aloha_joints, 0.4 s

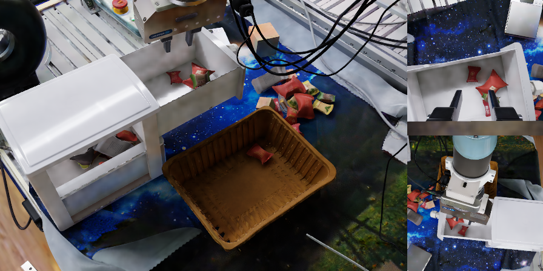R joints -5 -83 87 -107 -93 11, 612 46 216, 22 -7 -97, -29 -96 0, 36. Camera 123 411 724, 46 -40 -79, -65 -76 1
[-0.090, -1.451, 1.518, -1.867, -1.626, 0.196, 0.33]

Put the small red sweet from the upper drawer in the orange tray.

[-0.077, -1.431, 1.534, -1.911, -1.638, 0.226, 0.34]
